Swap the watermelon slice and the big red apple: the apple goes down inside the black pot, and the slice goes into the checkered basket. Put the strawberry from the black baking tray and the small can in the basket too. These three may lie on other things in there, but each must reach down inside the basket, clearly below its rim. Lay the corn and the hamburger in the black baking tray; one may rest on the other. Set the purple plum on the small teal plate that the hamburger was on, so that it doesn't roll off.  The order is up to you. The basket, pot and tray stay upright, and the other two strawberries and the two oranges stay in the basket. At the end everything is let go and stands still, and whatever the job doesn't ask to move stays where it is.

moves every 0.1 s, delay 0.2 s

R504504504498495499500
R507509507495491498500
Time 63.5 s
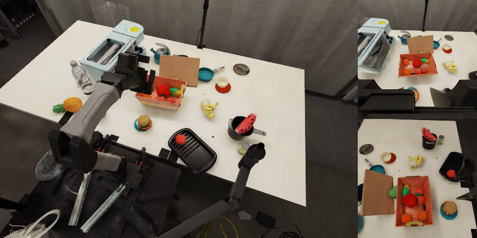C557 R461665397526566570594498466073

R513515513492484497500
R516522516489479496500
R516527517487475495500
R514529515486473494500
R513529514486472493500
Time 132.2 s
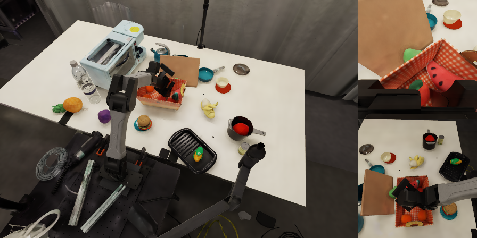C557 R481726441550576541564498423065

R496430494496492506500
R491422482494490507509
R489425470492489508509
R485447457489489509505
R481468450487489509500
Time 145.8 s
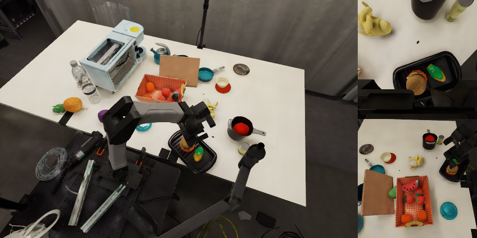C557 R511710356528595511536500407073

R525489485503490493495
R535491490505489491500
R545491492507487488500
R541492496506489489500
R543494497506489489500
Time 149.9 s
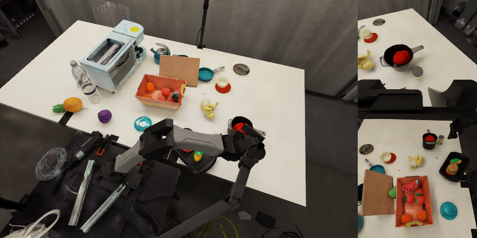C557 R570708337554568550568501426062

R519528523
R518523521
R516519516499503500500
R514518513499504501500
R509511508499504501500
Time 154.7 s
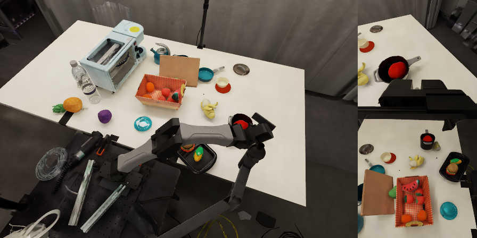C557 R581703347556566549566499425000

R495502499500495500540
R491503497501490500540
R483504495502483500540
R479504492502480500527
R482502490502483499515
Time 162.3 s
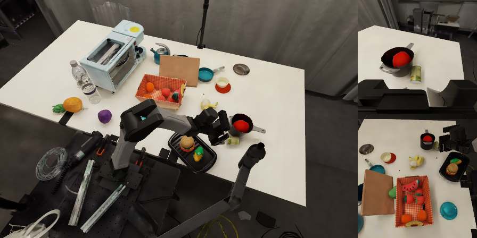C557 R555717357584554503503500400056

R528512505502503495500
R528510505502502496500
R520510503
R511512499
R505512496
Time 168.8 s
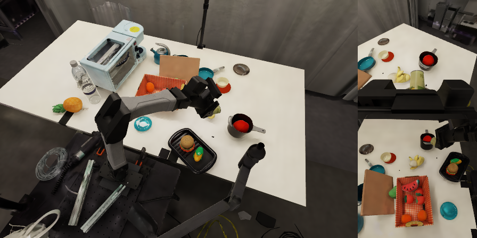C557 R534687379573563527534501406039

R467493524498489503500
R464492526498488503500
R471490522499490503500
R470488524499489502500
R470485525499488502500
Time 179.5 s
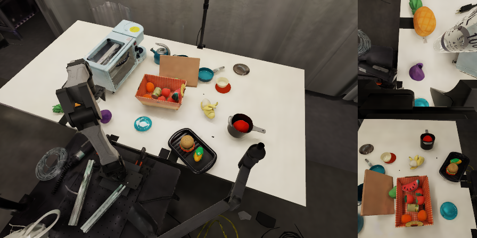C557 R399700398478598504525501597074

R501513495499491498500
R501512494498493498500
R501511495498496499500
R501509496498497499500
R501509495498497499500
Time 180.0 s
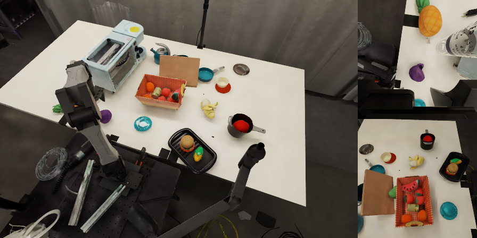C557 R398701398479598503516500599074

R501509495498497499500
R501508495498498499500
R500505497
R500503499
hold
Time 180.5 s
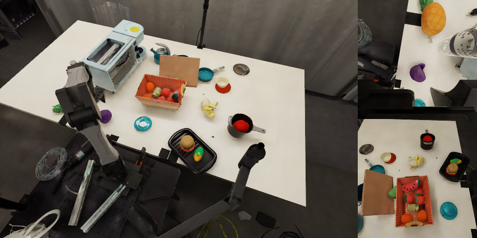C557 R399703397480598502514501599074

hold
hold
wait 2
R497513500499498498500
R495525500499496496500
R492537500499494494500
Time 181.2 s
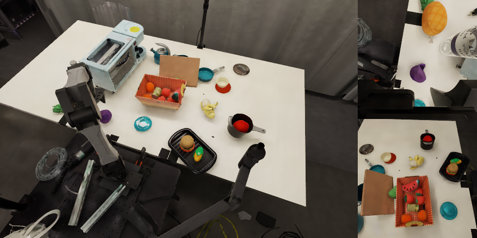C557 R399703397480598502513501599074

R491542501500493494500
R492538505502494495500
R493532508504496496500
R495526510505498498500
R497522510505499500500
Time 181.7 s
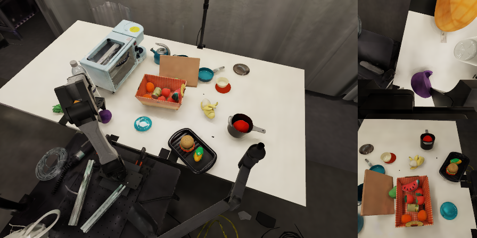C557 R396719394488599495506506600074

R498513509504500501500
R498506508503500501500
R498500506
R499499504
R500499503
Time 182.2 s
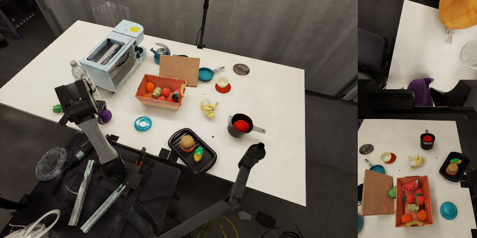C557 R395726396489599498504503600074

R500499503
R500499502501500500495
R500499502500500500495
R500499502500500500492
R500499501500500500492
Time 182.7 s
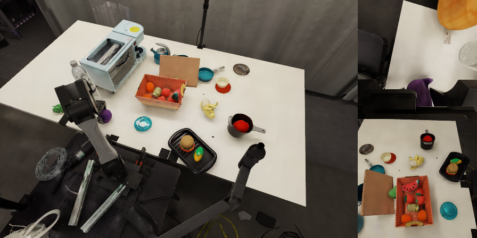C557 R395726396489599499504502600069

R499498501500500500495
R499498501500500500492
R500498501500500500495
R500498501500500500492
R499498501500500500492
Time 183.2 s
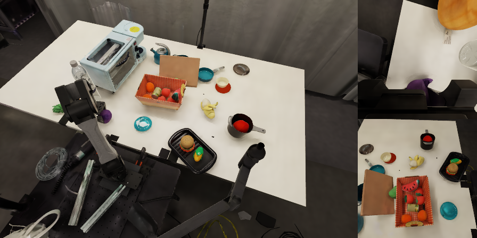C557 R395726396489599499504502600058

R499498501500500500495
R500499500500500500492
R501500500500500500495
R501500499500500500495
R501490499500500500506
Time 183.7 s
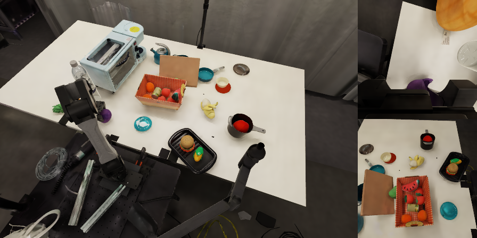C557 R395726397489599499504502600052

R501481499
R505472499500503500500
R508465500502507501500
R511467499502509501500
R513471499503511501500
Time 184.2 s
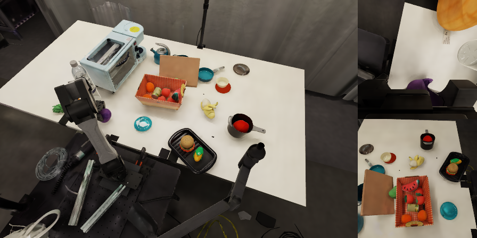C557 R395723396490599497504504600052

R509479501503509501500
R505485501502506501500
R502488501502504501500
R501489502503503501500
R501489503503503502500
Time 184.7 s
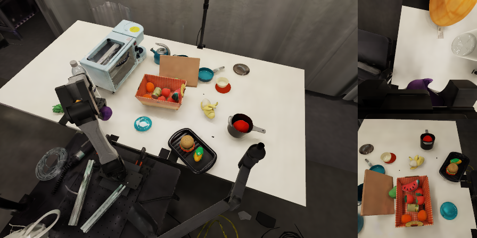C557 R398718395490599497511504599052

R500489503503503502500
R500490503503503502500
R500492503502502501500
R500496502
hold
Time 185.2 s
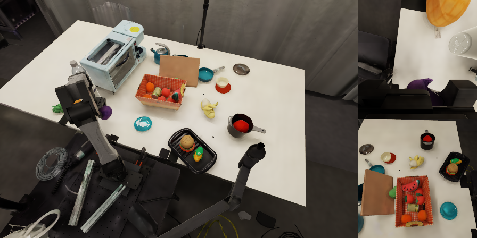C557 R398715396489599499513502599052

hold
R501502499
R501502499
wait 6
R510501498500505500500
R520501496500510500500
R533500493500518500500
R541499492500523500500
R529497496502518500500
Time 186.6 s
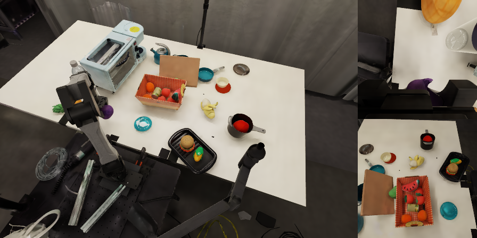C557 R402715396489599500520503598052

R528498497502518500500
R530499496502520501500
R523500495501516501500
R530499495501518501500
R531499495502518500500
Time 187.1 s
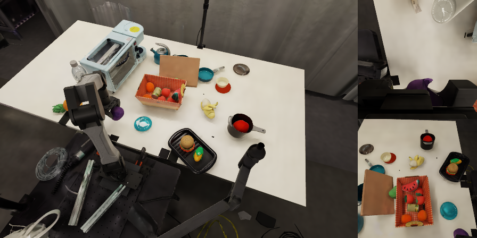C557 R415714393490599502542502591052

R528500494501516500500
R533500493501517500500
R536501494501517500500
R537501493501516500500
R537502493501519500500
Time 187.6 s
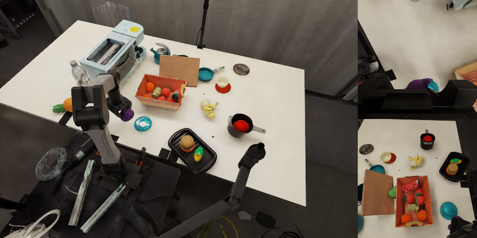C557 R430713391491599505564502577052

R533503495501521500500
R520503496501516500500
R513507498501516500500
R509511498501518500500
R506517498501515500500
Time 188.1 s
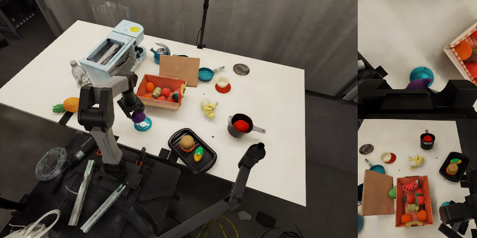C557 R444714388493599507581502558052

R505520498501511500500
R503521500500507500500
R501517501500504500500
R501517502
R500517500
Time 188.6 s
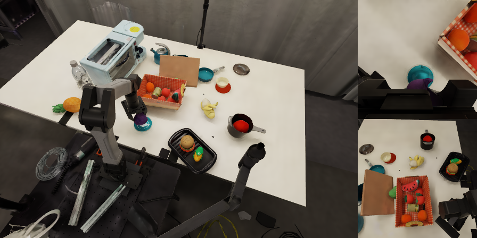C557 R446717388494599510589501546052

R500519498
R499520497
R499520497
R500518497
R500514498
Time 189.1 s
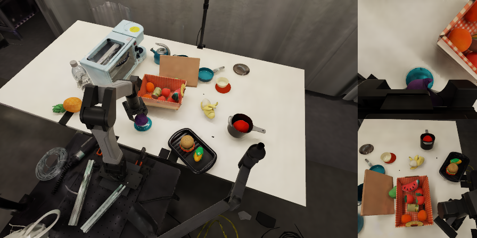C557 R446721388494599511589500545051

R500511498
R500510498
R499510497
R499510497498500500523
R499509496498500500523
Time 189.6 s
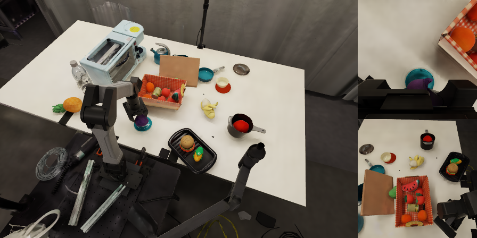C557 R446722389494599511589500545051

R499505497498500500515
hold
hold
hold
hold
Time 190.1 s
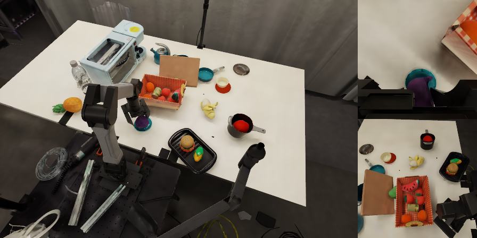C557 R446725387494599509589501545075

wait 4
R500484501
R501468501
R501445501
R500428500
R497435488
R495451474
R495476469497500501500
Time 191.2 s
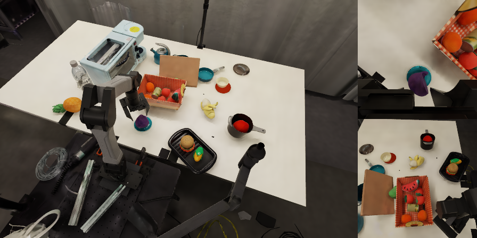C557 R447711390495599510589500545074

R496490475495500501500
R497498483496500501500
R497499488497500501500
R498499491
R498498492
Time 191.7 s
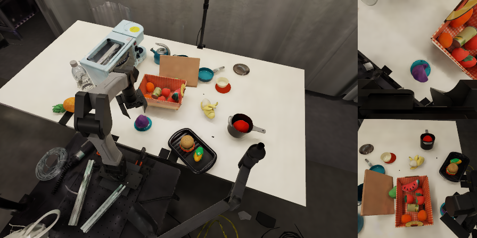C557 R446702385495599511589500545074

R499498494
R499497496
R499497499
hold
hold
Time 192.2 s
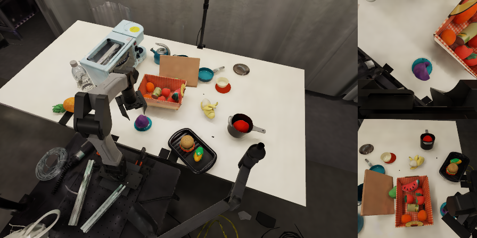C557 R445702383494599509590501545074

hold
hold
hold
hold
hold
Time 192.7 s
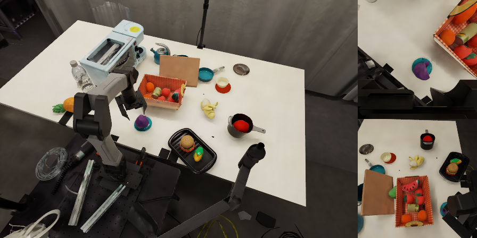C557 R445702383494599509590501544074

hold
hold
hold
hold
hold
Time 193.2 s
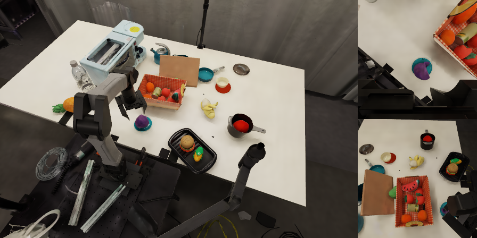C557 R445702383494599509590501544074

hold
hold
hold
hold
hold
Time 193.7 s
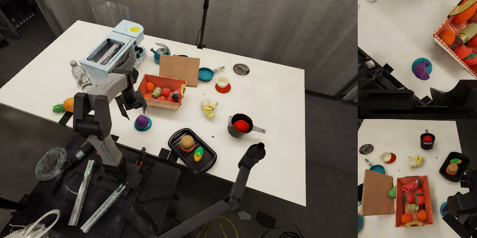C557 R445702383494599509590501544074

done
